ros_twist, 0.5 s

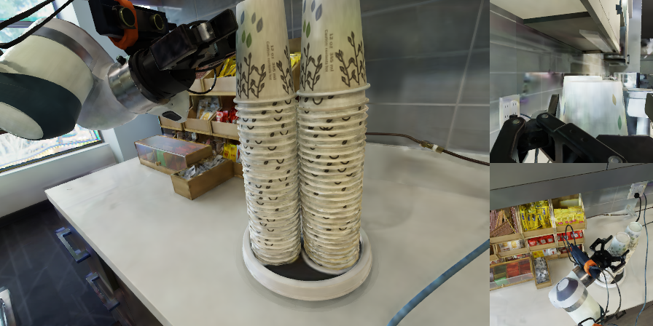R 465 -284 385, 36 -89 28, -93 -37 2, 86. Camera 201 -502 341, 67 64 -38, 65 -75 -11

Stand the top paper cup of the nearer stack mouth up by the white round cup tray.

twist: {linear: {x: 0.001, y: -0.004, z: -0.031}, angular: {x: 0.00, y: 0.00, z: -0.01}}
gripper: {position: 0.070}
